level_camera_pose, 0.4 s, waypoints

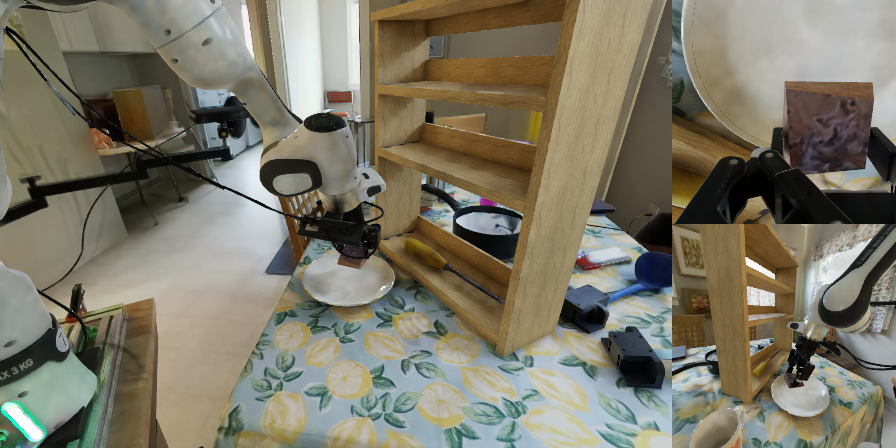R 23 414 702, 14 94 32, -91 -1 42, 59. Camera 490, -2 43 90, 100 5 0
R506604426514594532409499542059

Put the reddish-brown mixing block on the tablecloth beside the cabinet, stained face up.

R526603392526594522435500576019
